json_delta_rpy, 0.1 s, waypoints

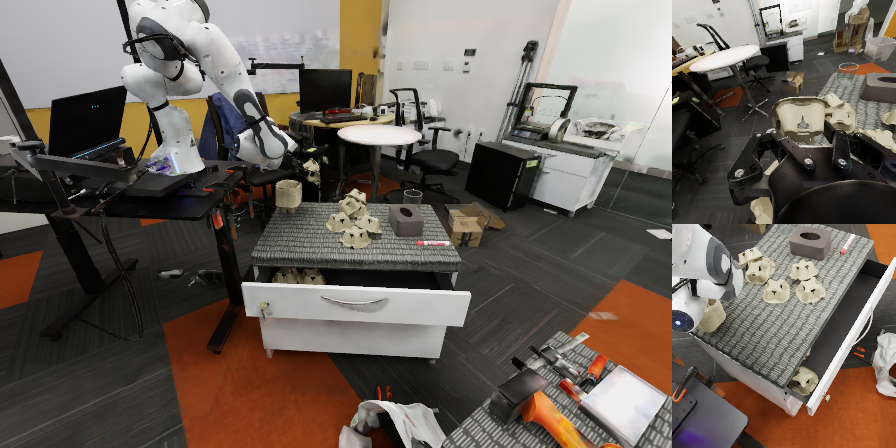R 480 165 191, 59 67 -44, 66 -72 -20, 73. Camera 817 -1062 598, -15 87 -47, 99 17 0

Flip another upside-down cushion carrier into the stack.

{"arm": {"position": {"x": -31.9, "y": 0.7, "z": 17.1}, "rotation": {"roll": 0.0, "pitch": -8.2, "yaw": 4.6}}}
